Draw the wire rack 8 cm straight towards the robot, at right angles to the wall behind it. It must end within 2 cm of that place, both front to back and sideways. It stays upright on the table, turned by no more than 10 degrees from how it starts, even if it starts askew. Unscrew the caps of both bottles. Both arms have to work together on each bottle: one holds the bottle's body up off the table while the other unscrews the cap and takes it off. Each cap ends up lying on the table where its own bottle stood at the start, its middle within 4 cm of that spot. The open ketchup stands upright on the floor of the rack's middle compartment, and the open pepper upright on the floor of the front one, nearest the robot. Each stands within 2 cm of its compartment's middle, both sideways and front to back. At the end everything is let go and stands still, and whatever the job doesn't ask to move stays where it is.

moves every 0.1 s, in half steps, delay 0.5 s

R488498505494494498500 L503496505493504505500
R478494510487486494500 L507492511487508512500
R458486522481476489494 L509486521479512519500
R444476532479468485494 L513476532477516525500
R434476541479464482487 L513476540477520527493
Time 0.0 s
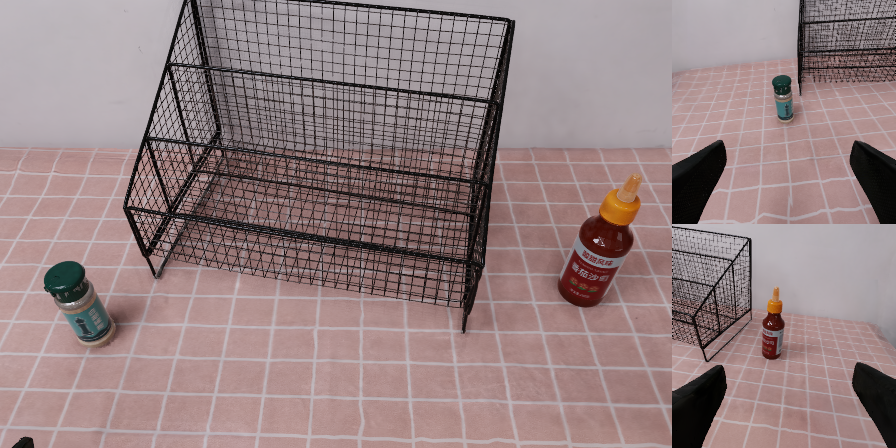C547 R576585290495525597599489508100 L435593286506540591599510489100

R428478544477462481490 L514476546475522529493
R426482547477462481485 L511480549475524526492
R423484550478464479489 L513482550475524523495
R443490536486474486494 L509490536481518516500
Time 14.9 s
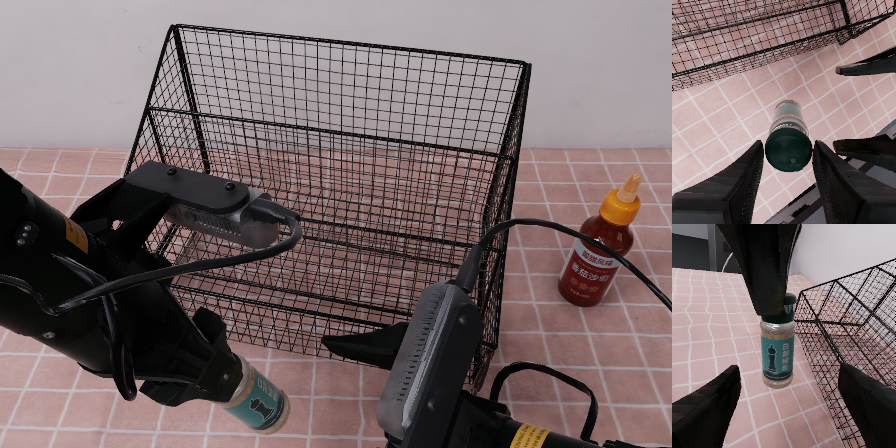C547 R495591292419534547541475588077 L478586294535593512581477446038

hold
hold
R476510513498500499500
R452520525497500497500
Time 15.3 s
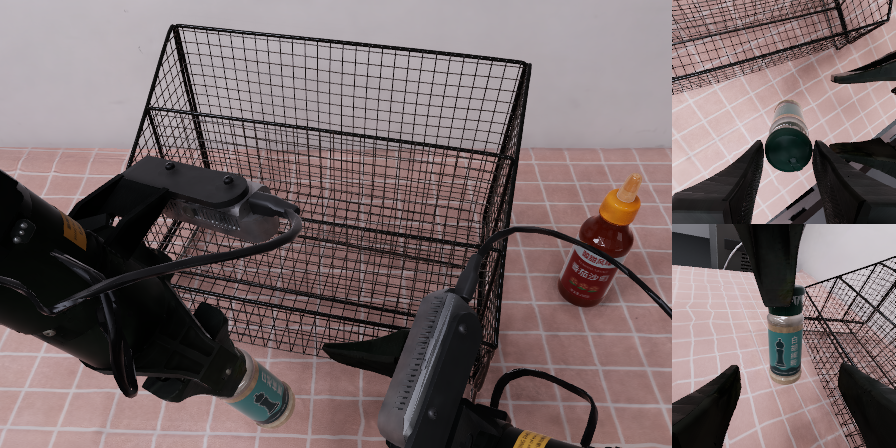C547 R495592292419534547540475588077 L479585294536592514581476446038

R451512527
R451508527498500499485
R455508525497502497485
R457512526498502496492
R464512524
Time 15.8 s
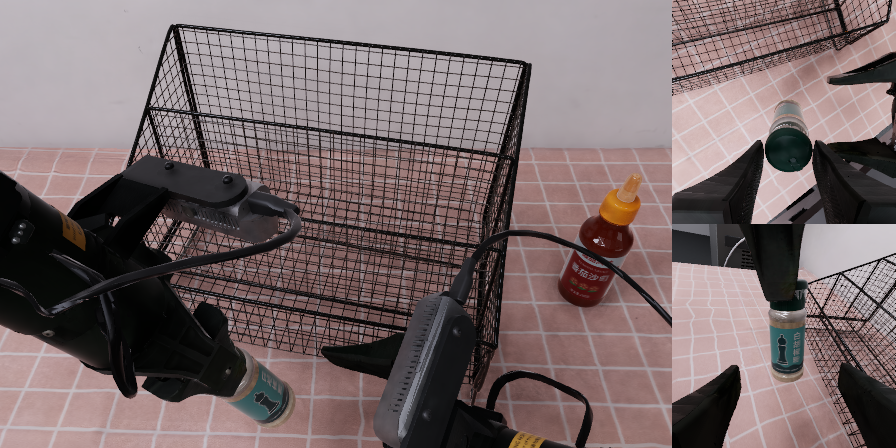C547 R492595293419537546539475589077 L479585294536592514581476446038

R476508516498502496500
R487502510
R492498506
R495496506
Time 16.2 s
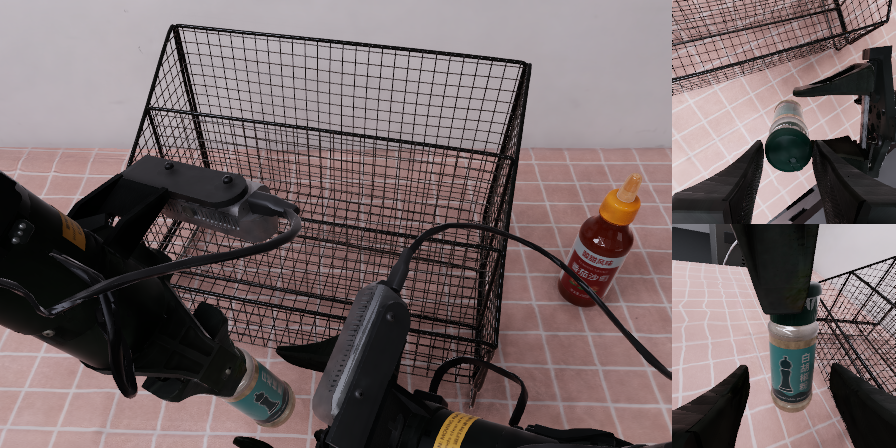C547 R485597296419537546539476589062 L479585294536592514581476446038

R495496506
R495496506500500500460
R496496505500500500460
R497498503500500500460
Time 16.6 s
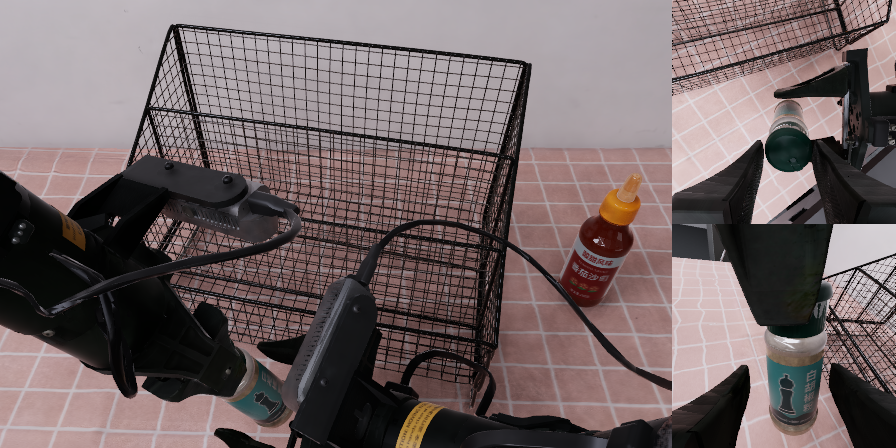C547 R482599298420539546539476589062 L479585294536592514581476446038

R499500502500500500464
R499500502500500500464
R500500500500500500464
L502500501482456493490
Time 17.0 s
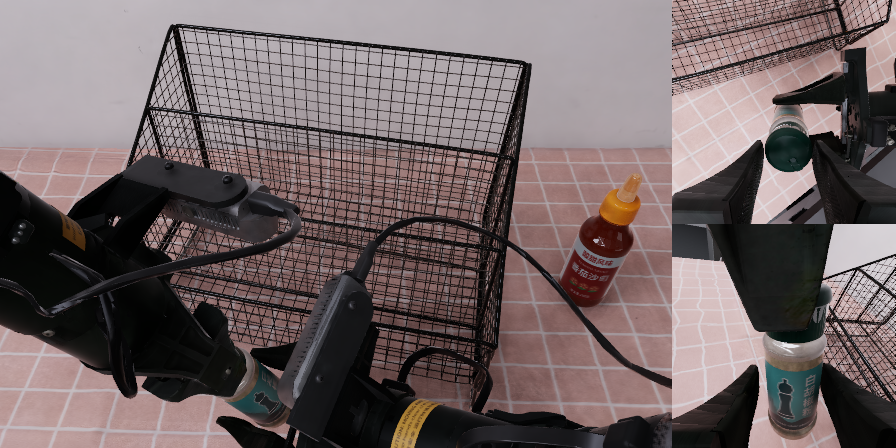C547 R482598298420539546539476589042 L479585294536592514581476446038

L500500500465414486490
L502498501451380480490
L500498503446368478490
L500498503446364478490
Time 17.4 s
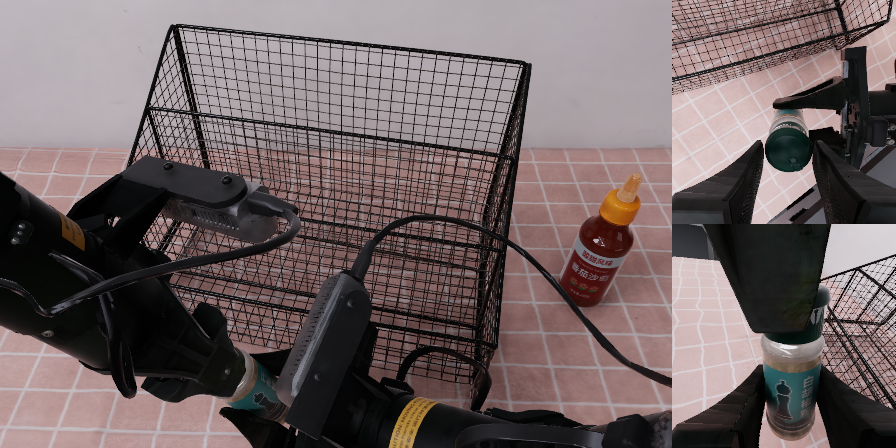C547 R482598298420539546539476589036 L479585294536592514581476447038

L499498504446364478490
L499500504446364478490
L496500505444364479490
R502496501 L493492502463408487490
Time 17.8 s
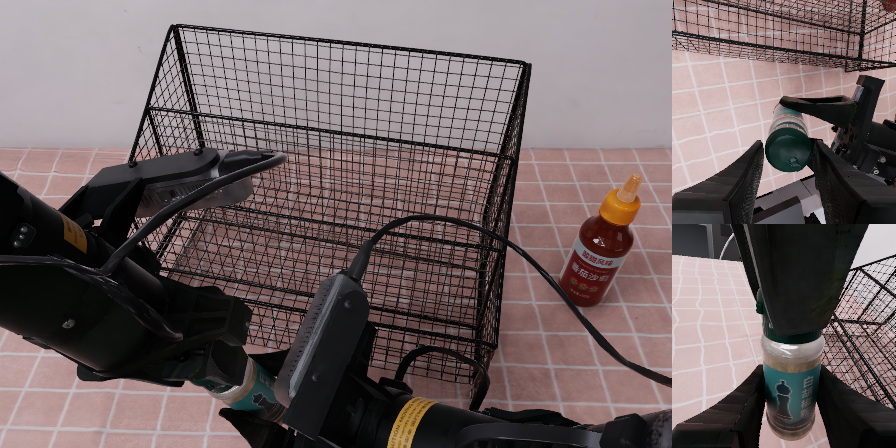C547 R482599298420540545538475589036 L479585294537592513593463501038

R502494501 L492488501480454496490
R500494500 L490490499493488502490
R502496501 L488488498
R502496501 L490486497
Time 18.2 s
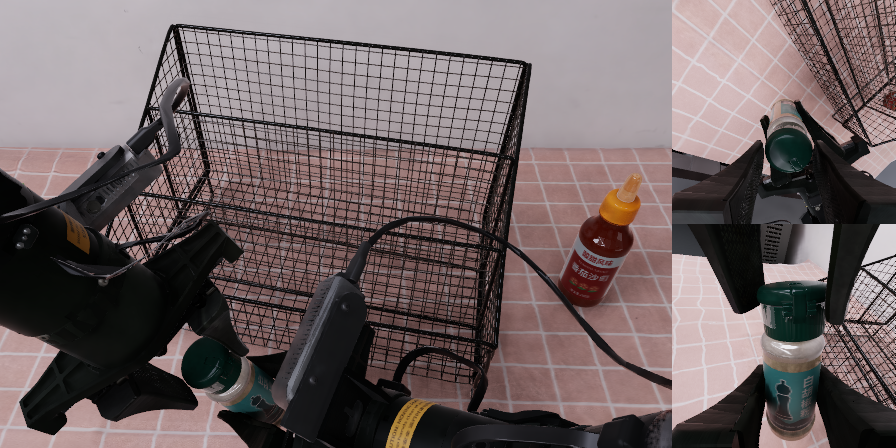C547 R482599298420540545538475589036 L480584294538591514557465574038

L488484495
L488484495
L488490495
L490496497
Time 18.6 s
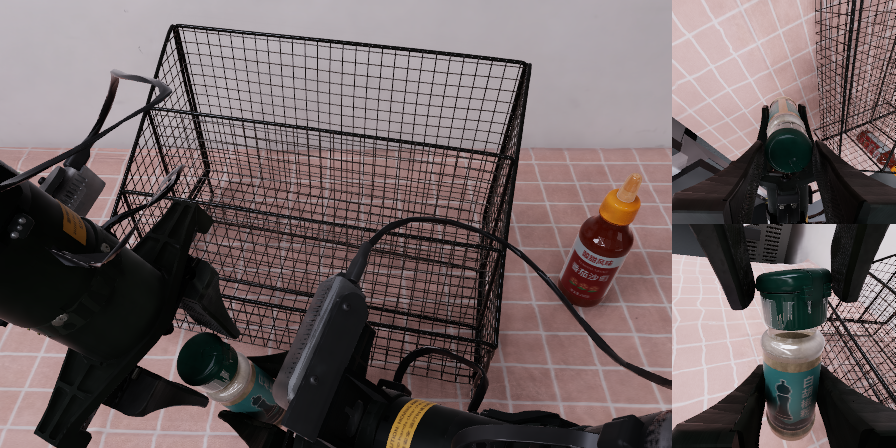C547 R482599298420540545538475589036 L480583294538591514540470587038

L491500498
L491500498
L491500498
L491500498
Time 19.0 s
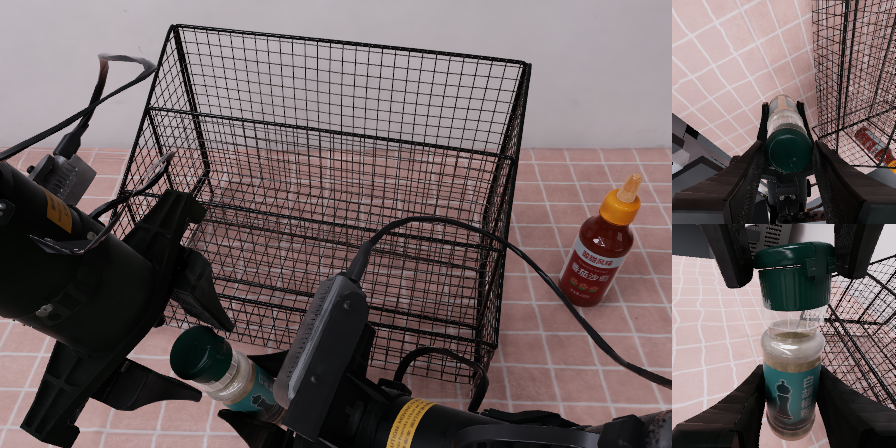C547 R482599298420539545538475589036 L479580294538591515540469586038

L494500498
L496502499
hold
hold
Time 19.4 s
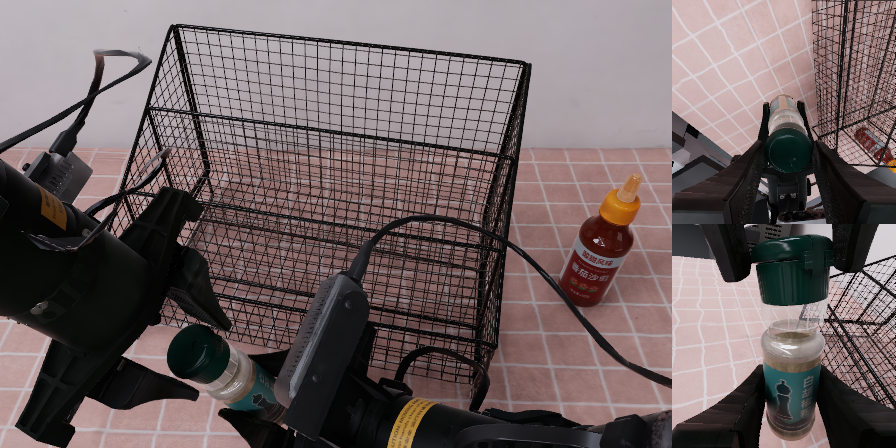C547 R482599298420539546539475589036 L479580294538591514540470587038

hold
hold
L498492499
L496484499
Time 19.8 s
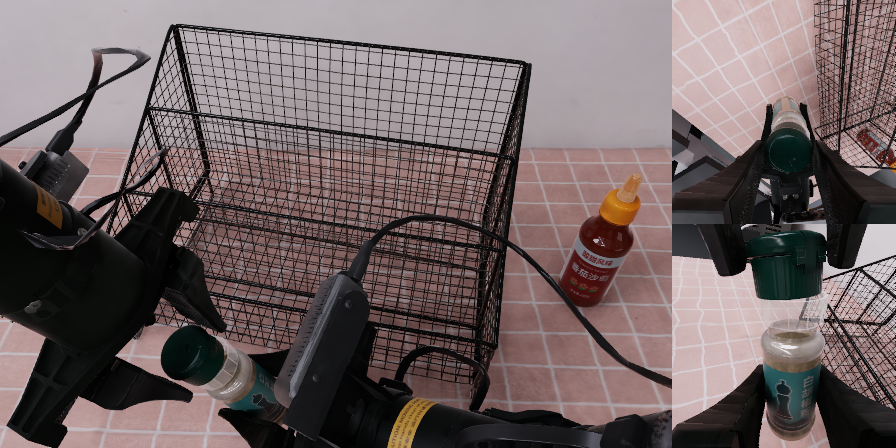C547 R482599298420539546539475589036 L478580294537592514541471587038

L476484506499498502490
L456488515498498506490
R499498502497500503490 L440508525497498510490
R500494503498500506490 L434524531495498512490
R499492504496500507490 L433538535494498513490
R497488503498500509490 L433548535493498515490
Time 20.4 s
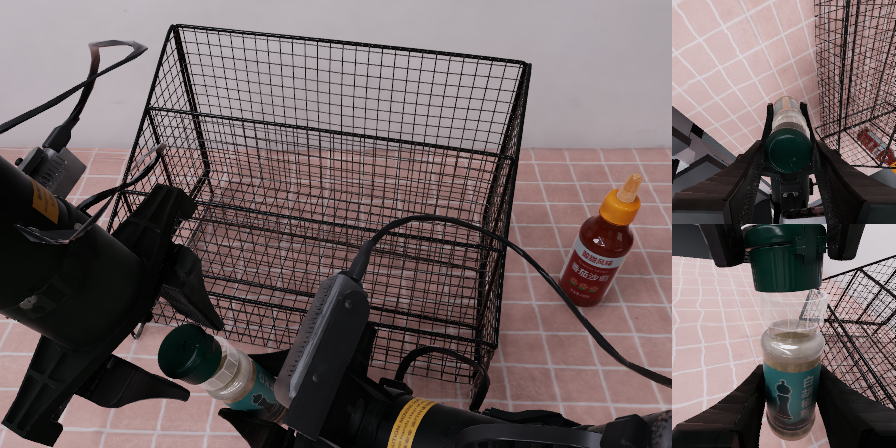C547 R482599298420539546539475589036 L477578294536592513540472587038

R497486503498498509490 L432554534491498514490
R498486506498498509490 L432556534491498514490
R497488503499498507490 L451544524494500510490
R497486503498498509490 L451544527495500509490
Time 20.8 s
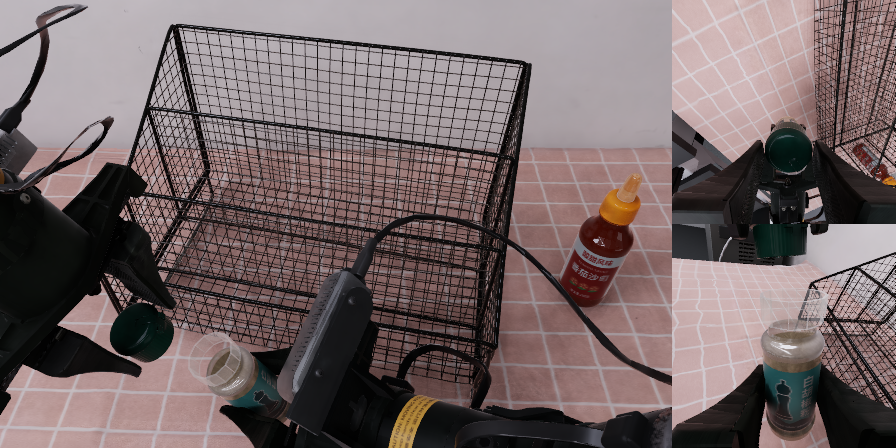C547 R482598299420539546540477589036 L468579298532594513538474589038

R496484505498498512490 L447548531495498509490
R498482506497498513490 L436554538494498510490
R497484503499498510490 L451544530495500509490
R497486503497498510490 L450544531495500509490
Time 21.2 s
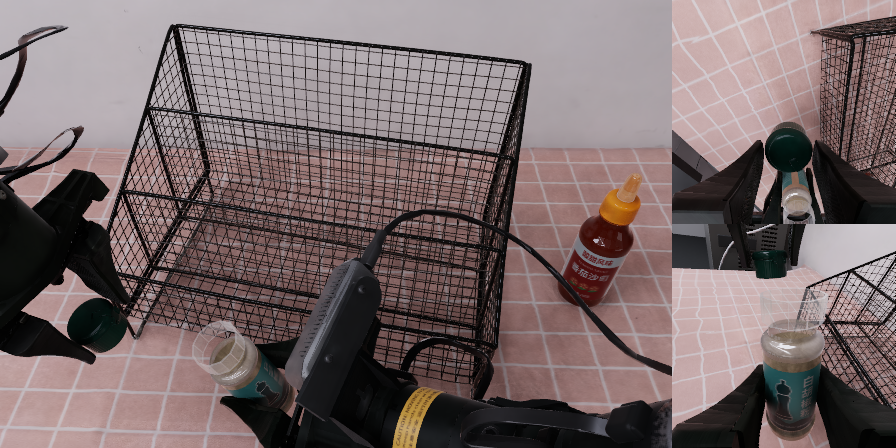C547 R482597300419536545541481589036 L456586304524597509537482591038

R498484506497498510490 L448546537498500509490
R496482507494498513490 L440550543497498510490
R496484505497498510490 L455540535499500507490
R496482505498498512490 L461544540499500507490
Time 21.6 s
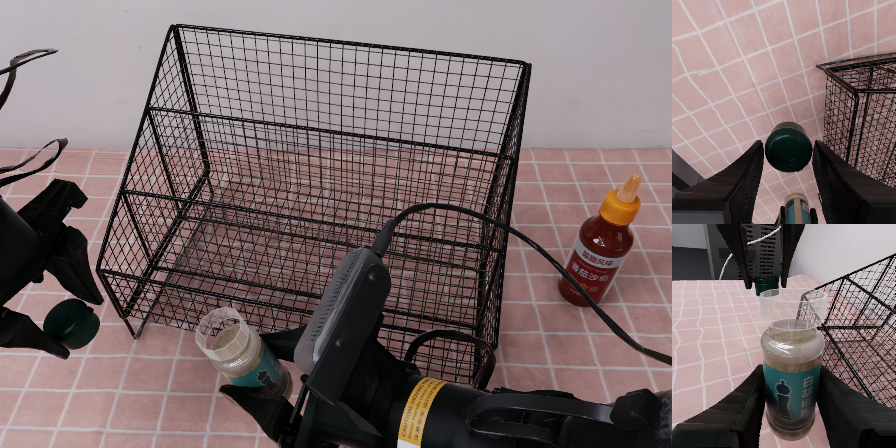C547 R482595301417533545542484590036 L449592308520598506536487592038

R495482506498498512490 L464550548498502509490
R496480507497498513490 L461560556497500510490
R495486506497498510490 L469548542498502509490
R493486505498496509490 L485552540499502507490
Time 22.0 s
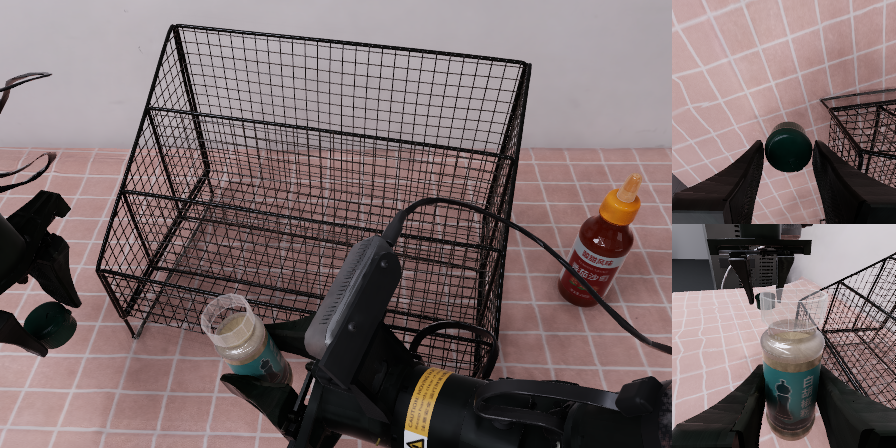C547 R482593302415530544543489590036 L440600313516599503535492593038

R493486505498496509490 L496554539499504507490
R493488505501498508490 L500556540499504507490
R492486506501498508490 L504550535499502507490
R493490505500498506490 L507542529
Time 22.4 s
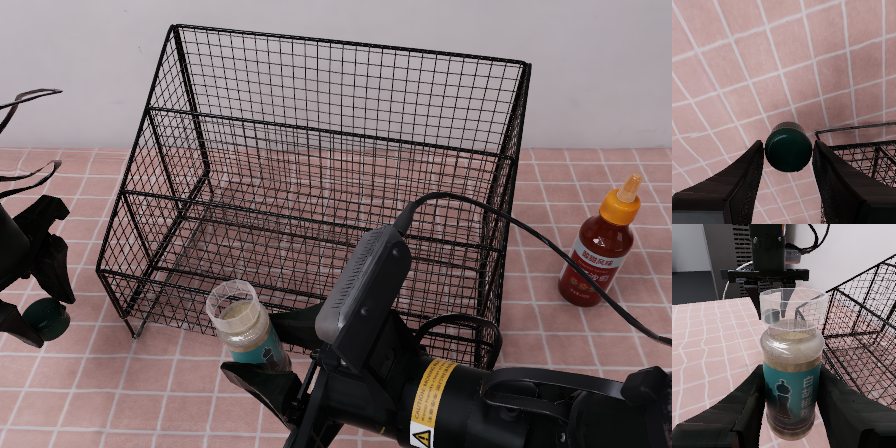C547 R483591303414526543543494590036 L435607320512599500534496594038

R494492508500498506490 L506536521
R492492506500498506490 L505532512
R492490506500498506490 L506528508
R490492505 L506526505
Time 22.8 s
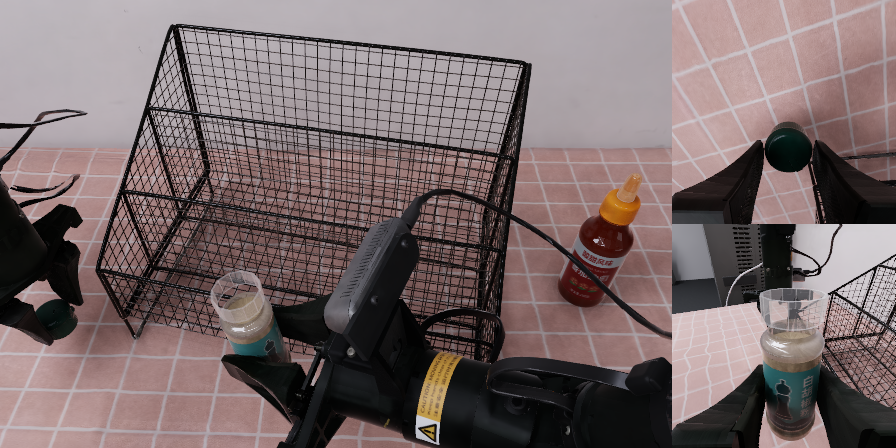C547 R483589303412524542543497590036 L432616325508600498535499594038

R490494505499498504490 L506526502
R492494506 L507526498
R493494505500498506490 L505528497
R493494505 L507522495
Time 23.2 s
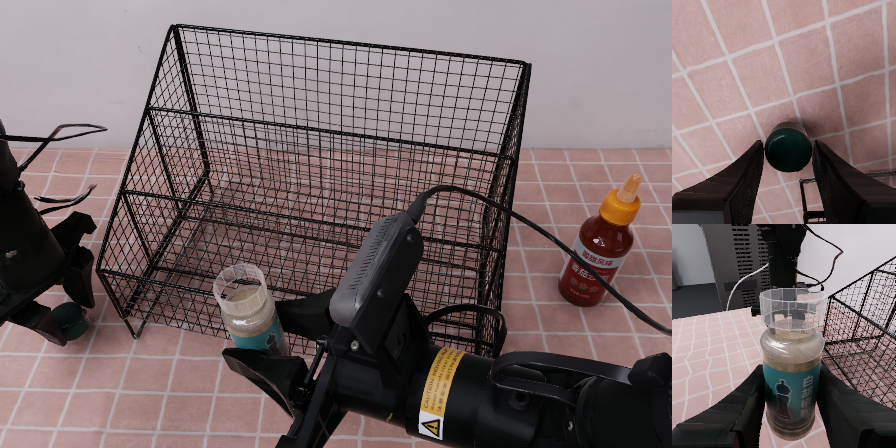C547 R483588304412522542543499590036 L433621328506600498535499594038

R492496504 L508518496
R492500504 L508512496
R492502504 L507510495
R492502504 L507510495
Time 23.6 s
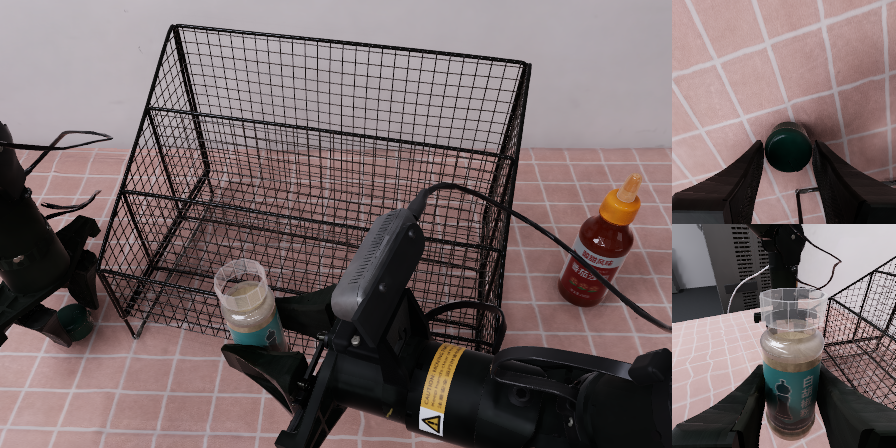C547 R483588304412521542543501590036 L432624329506600499535499594038

R493500502 L507510495
R496498502 L505508497
L504506498
L501504498
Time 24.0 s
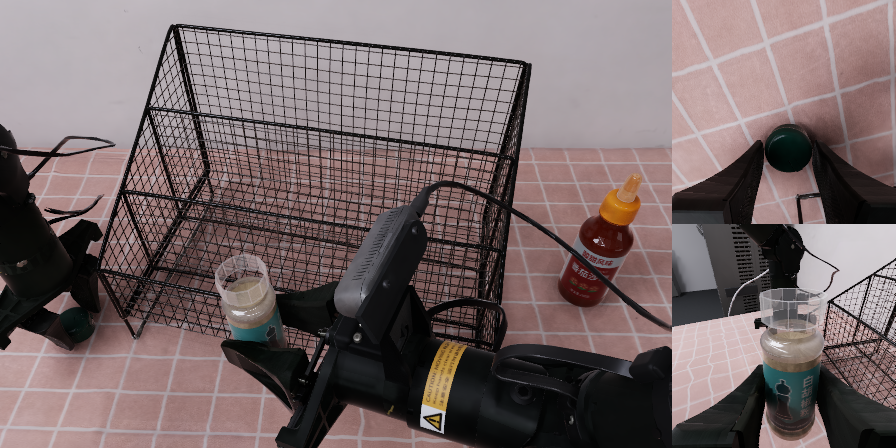C547 R483587305411520541542501591036 L432625329506600499535499594038

hold
hold
hold
hold
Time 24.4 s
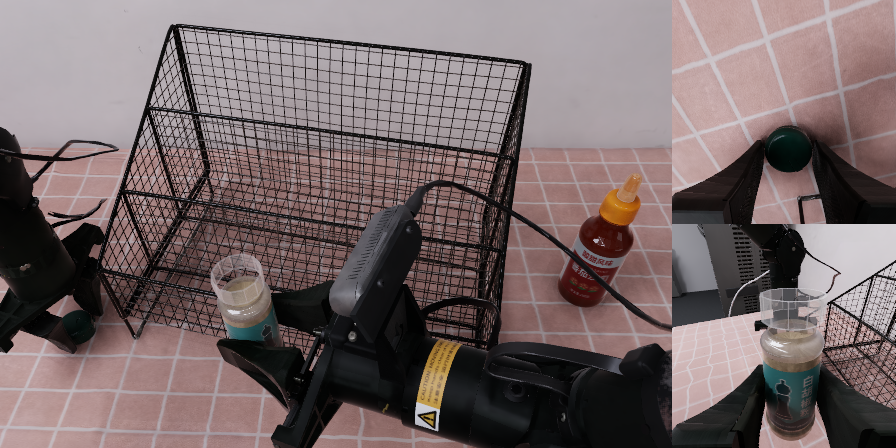C547 R482587305411519541542501591036 L433625329506600499535499594038

L501502498500502500514
L501502498500502500512
L501502498500500500510
hold
L499496502
L499496502
L494462500503502500500
L490430499504506501500
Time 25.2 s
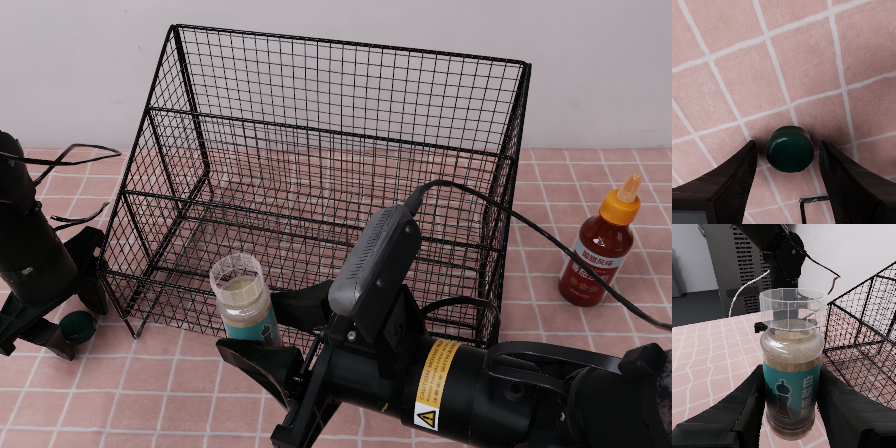C547 R482587305411519541542501591036 L433626328506600499536499593049

L485396493513518503500
L480376483520532504500
L484378479523540507500
L492390469522544508500
L506404465521544510500
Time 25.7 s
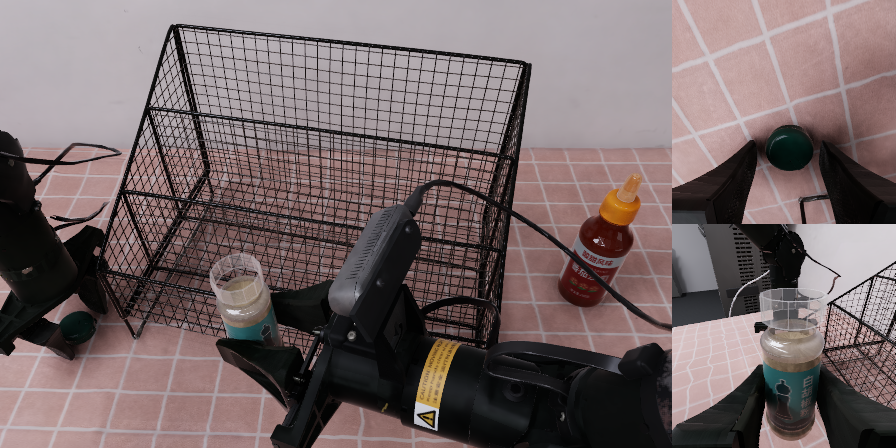C547 R482587305411519541542501591036 L433623328506600500537498593049

L515414463521544512500
L529424462521546512500
L544432461519546511500
L551440462519548511506
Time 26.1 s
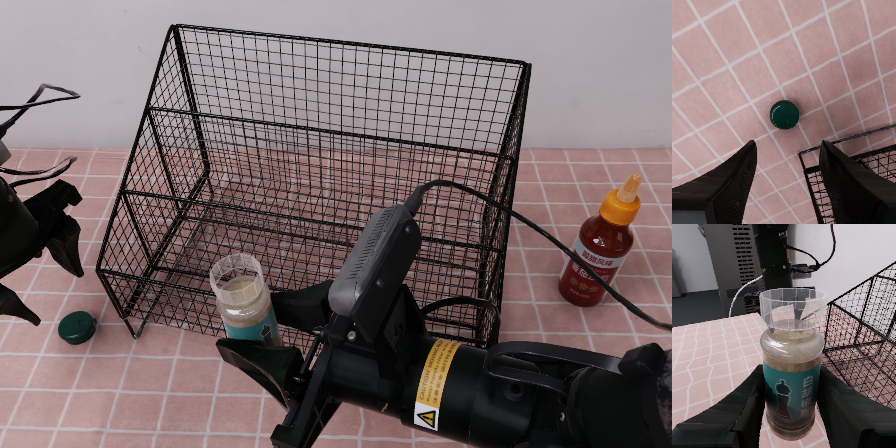C547 R482587305411519541542501591036 L433606327506599511551488585049

L556444461519548511506
L556446461519548511507
L556448461519546511500
L556448461519546511506
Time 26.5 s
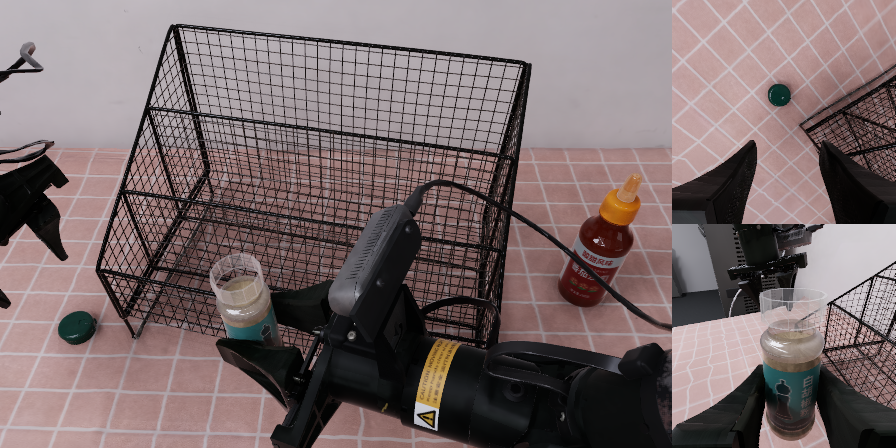C547 R482587305411519541542501591036 L436593321505598521571481568049

L556450461519546511500
L555450460521546510505
L555450460521546510500
L555450460521546510505
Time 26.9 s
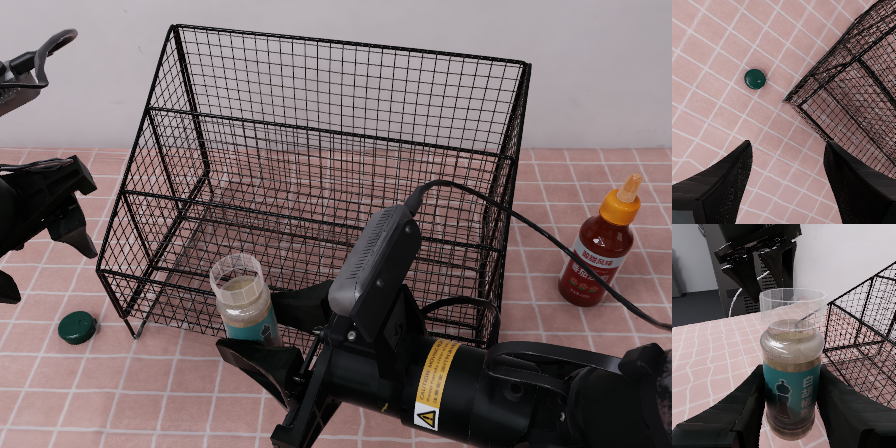C547 R482587305411519541542501591036 L447583315508594532588478542058

L554452461522546511500
L555454466522546511500
L554456470521544510500
L537464481516530506500
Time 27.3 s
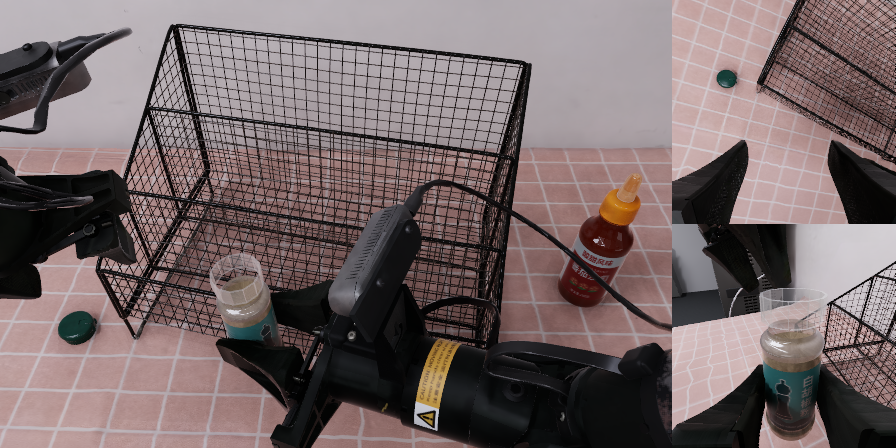C547 R482587305411519541542501591036 L457576310513591538596478518064

L534468487516526506500
L535472490515524504500
L535472493515524504500
L529474496514520502500
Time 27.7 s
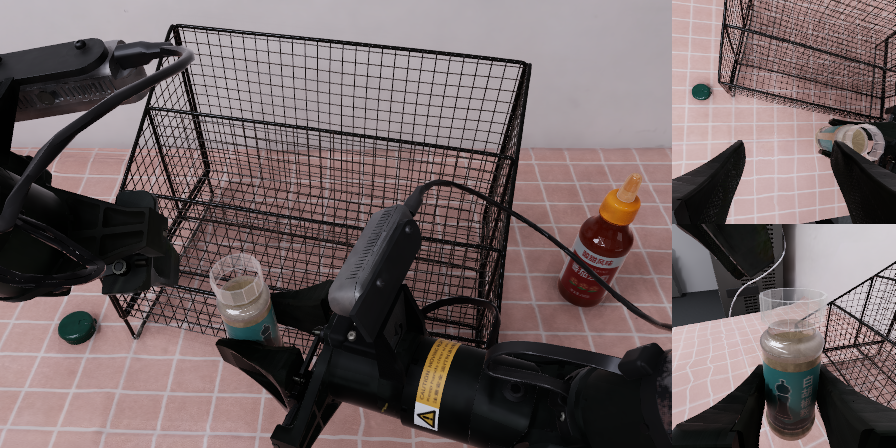C547 R482587305411519541542501591036 L468570302521588543598483487068

L525476498514516502500
L523478501513514500500
L520478501513512500500
L519478503511512499500
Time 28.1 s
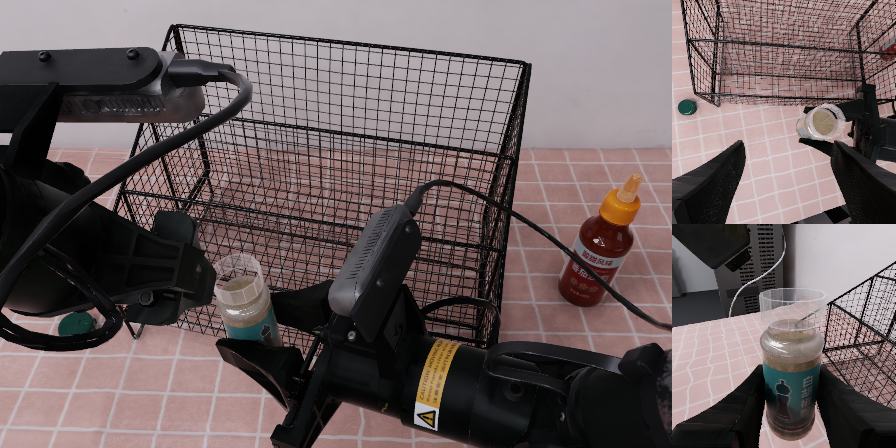C547 R482587305411519541542501591036 L473568300524586544596486474068

L519478503510510501500
L520478504510510501500
L516480506510508501500
L509486508508504499500
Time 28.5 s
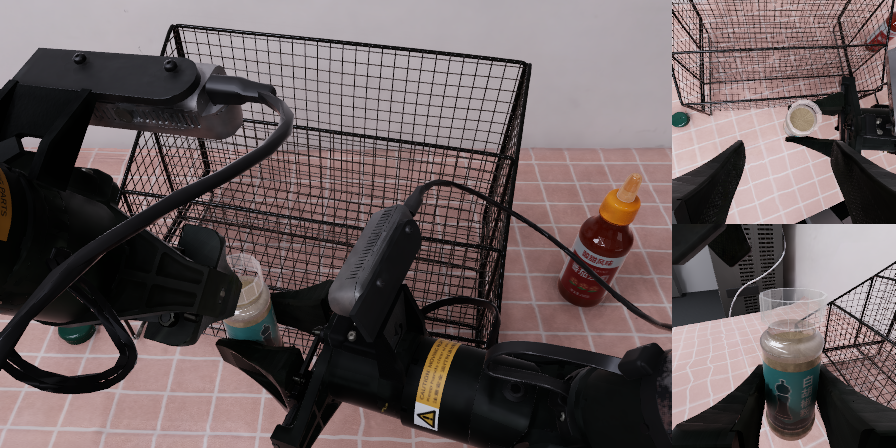C547 R482587305411519541542501591036 L477566298527585545593489464068

L504488508506502500500
L504488508
L502488507
L501488508
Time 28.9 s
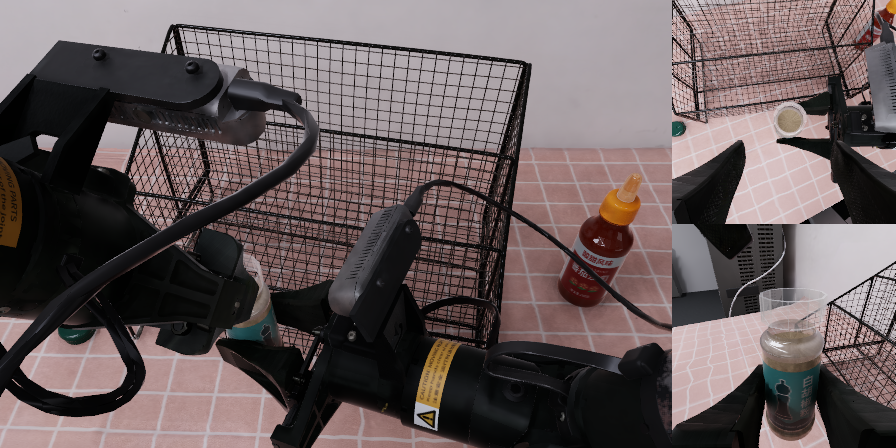C547 R482587305411519541542501591036 L480565297529584546590491458068

L502492507
L500494506
L499498504
hold
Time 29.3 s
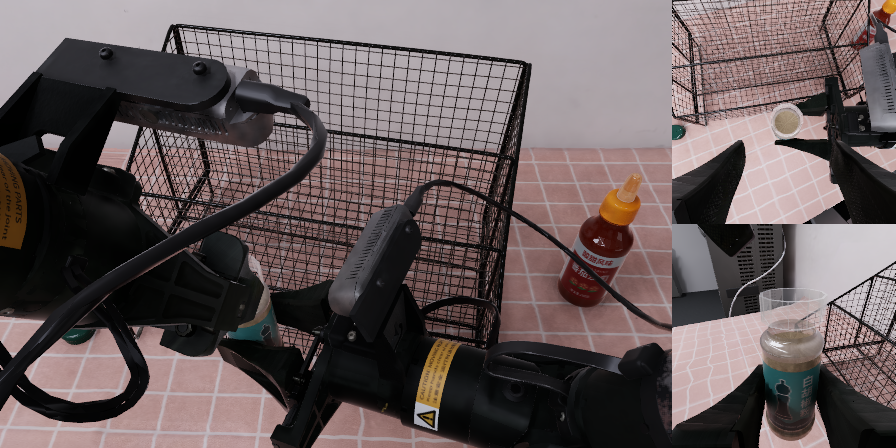C547 R482587305411519541542501591036 L480565297530583546590491458068

hold
hold
L507518511503500500500
L512530520
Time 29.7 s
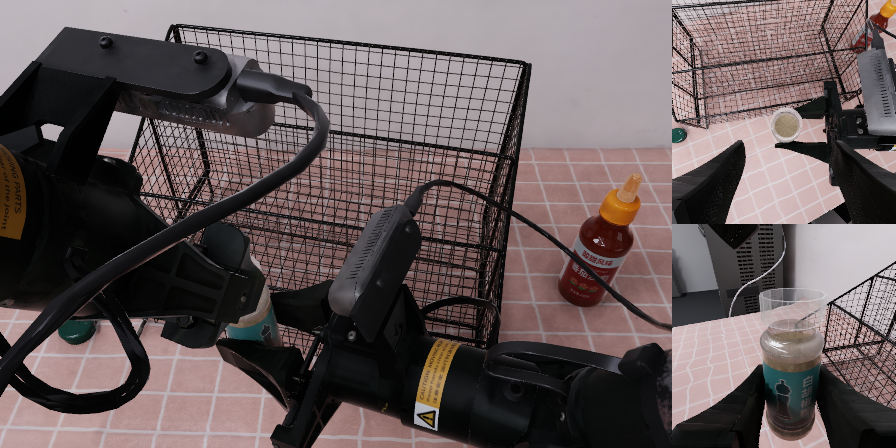C547 R482587305411519541542501591036 L481564298530583547590492457068

L513540524
L508534515
L505530512500498500490
L504526511500498500490
L502526513500498500495
L502524510
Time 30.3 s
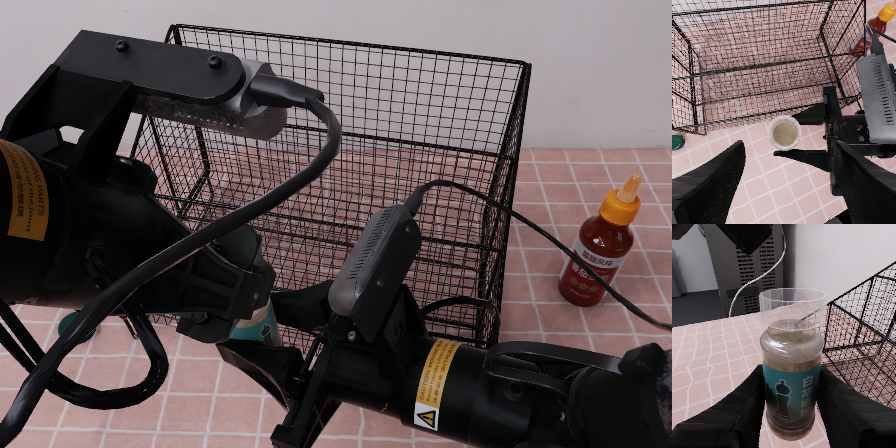C547 R482587305411519541542501591036 L482565300531582549590492456068

L501524508
L501522508
L501522508
L502522507
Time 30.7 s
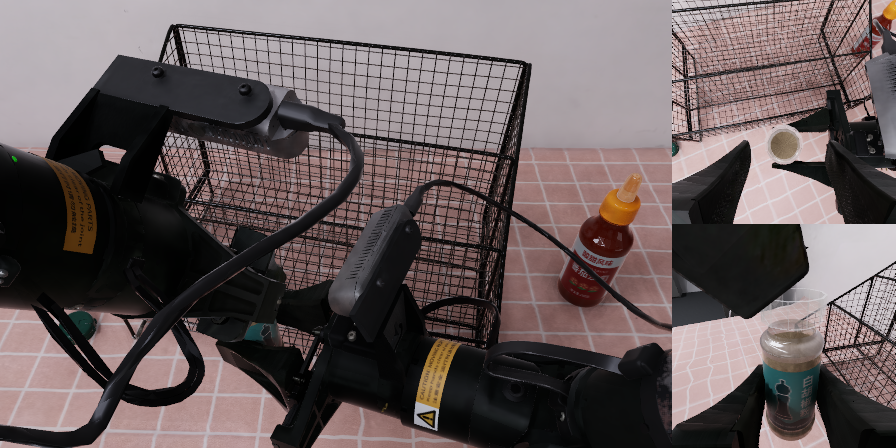C547 R482587305411519541542501591036 L484570303531581550589493456059

L500516503
L497512500
L496510499
L494510498
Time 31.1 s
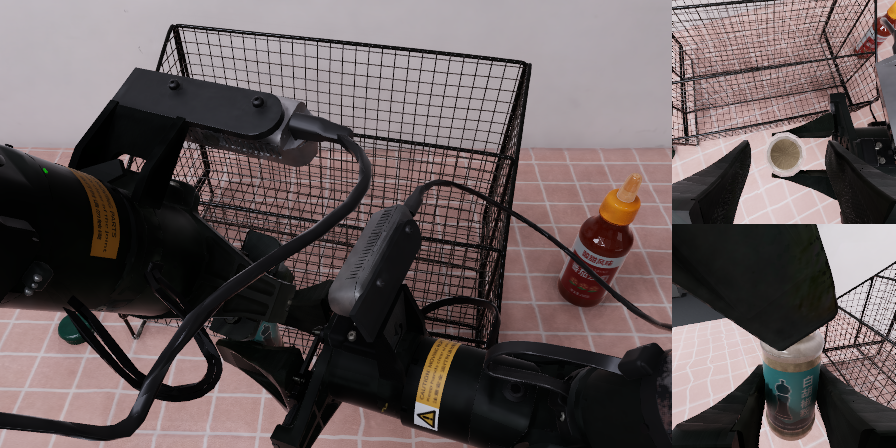C547 R482587305411519541542501591036 L485572305531581550589493456059

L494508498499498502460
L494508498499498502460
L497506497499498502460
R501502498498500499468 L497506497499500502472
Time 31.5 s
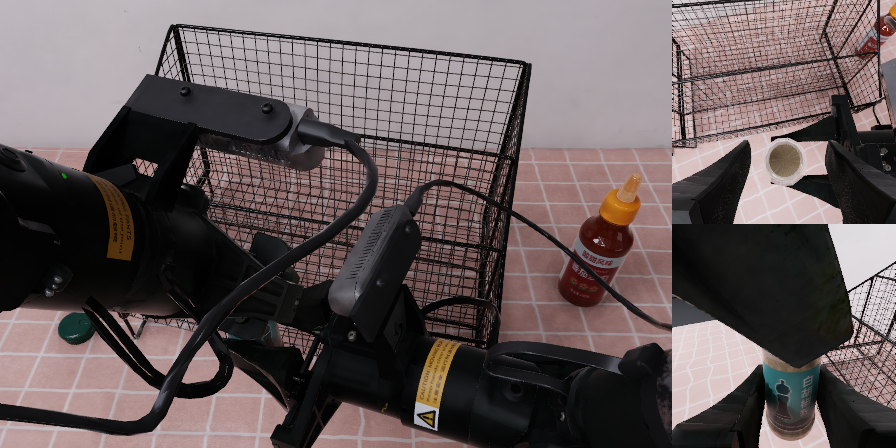C547 R482587305411519541542501591036 L485573305531581550589493456059

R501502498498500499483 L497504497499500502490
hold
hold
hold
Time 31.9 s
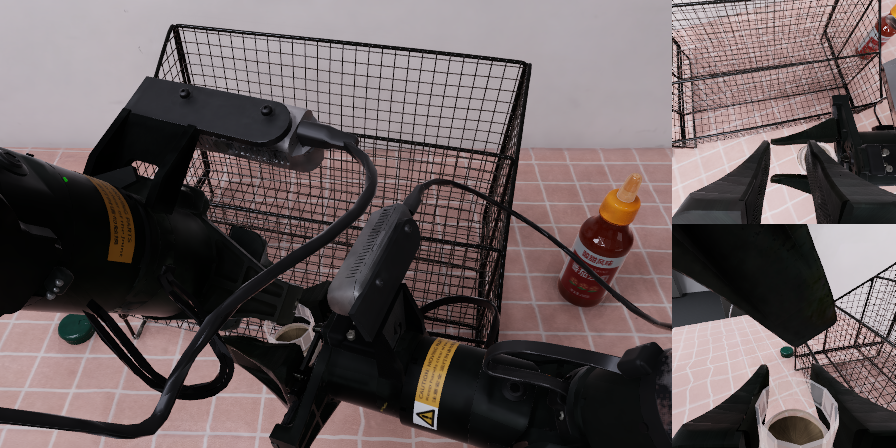C547 R482587305411519541542500591025 L485574306531581550590493456019

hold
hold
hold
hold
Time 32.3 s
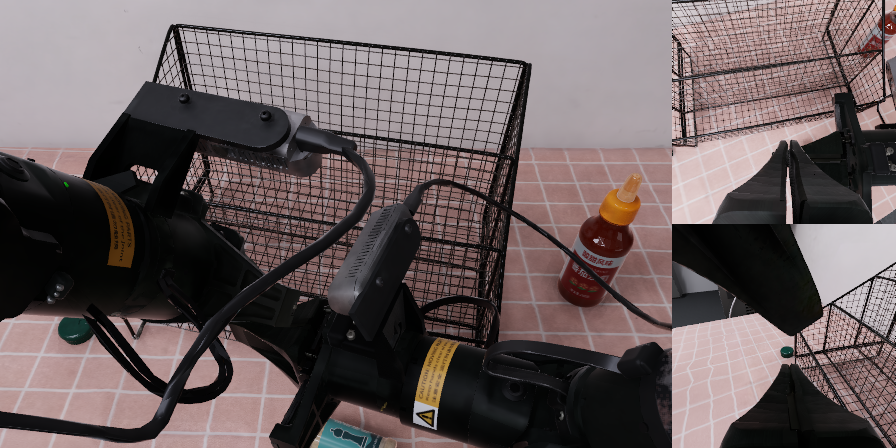C547 R482587305411519541542501591000 L485574305530581550590493456000

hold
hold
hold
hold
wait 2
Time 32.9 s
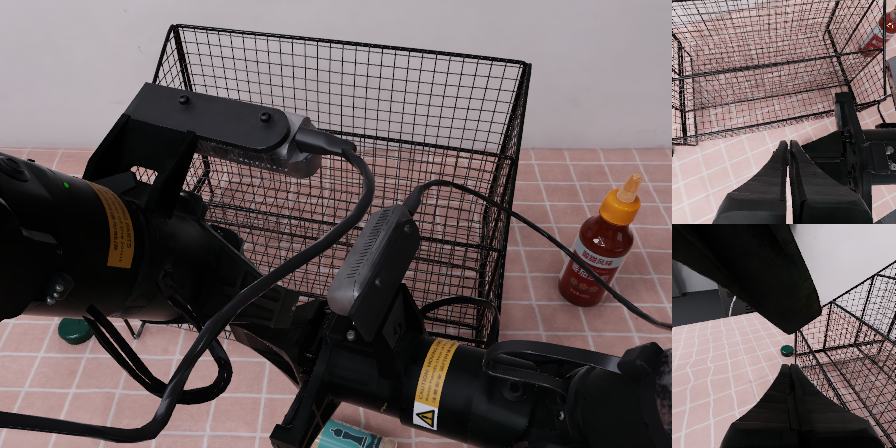C547 R482587305411520541542501591000 L485574305530581550590493457000

R503506497499502492500 L479490488501496498514
R505512497497502485500 L457480477503492497510
R507518495495504475514 L438472465505490494540
R508522494493504471508 L429466461506488492539
R506522492493502471500 L427466459507486495526
R503512497495502478500 L446476470504490495507
R501510496495502478510 L445476469504488495526
R501510493495502478510 L438474465507488495525
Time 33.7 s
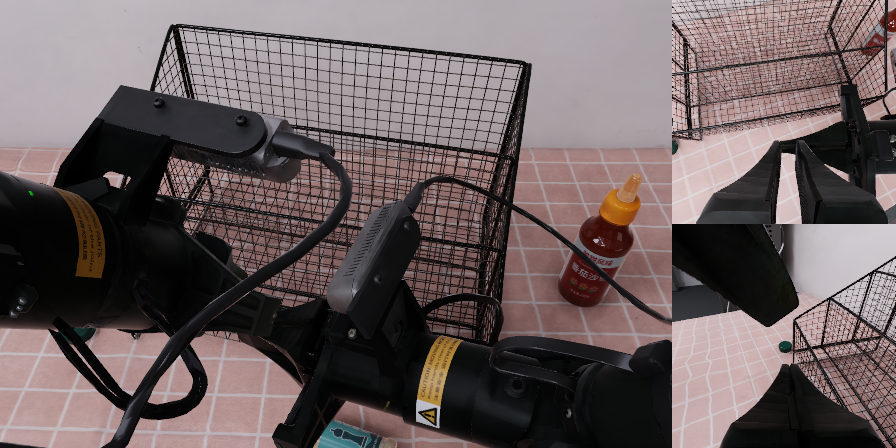C547 R483588305413527541543499590004 L480572302530581551591493459023

R504514493494502474506 L430470459508486494513
R502510494496502481500 L445478469507490495500
R506514492494504474511 L448480469505490497500
R508518488493504465511 L448478466507490495500
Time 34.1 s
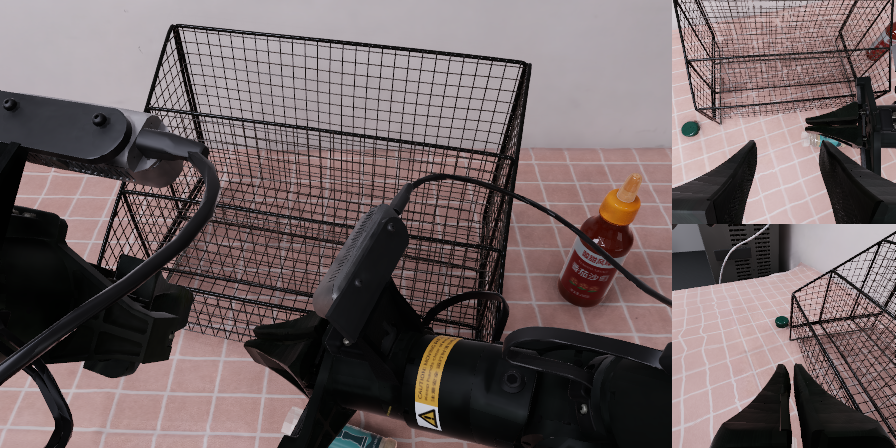C547 R485592304418540541544496590008 L471568297529578555593491463055

R512522486491504455517 L462486473505492497500
R516526484490504453512 L482494484
R519526484489504451517 L495498493
R520526486489506451512
